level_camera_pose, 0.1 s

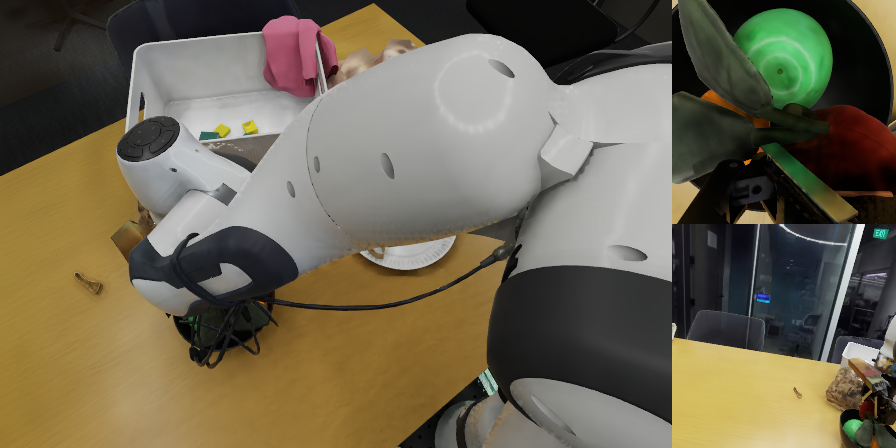R -199 691 296, 0 100 -1, -65 1 76, 64. Camera 763, 0 87 49, 100 0 0
R450673324500600499435501576064

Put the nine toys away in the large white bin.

R452672324500600500435500576023
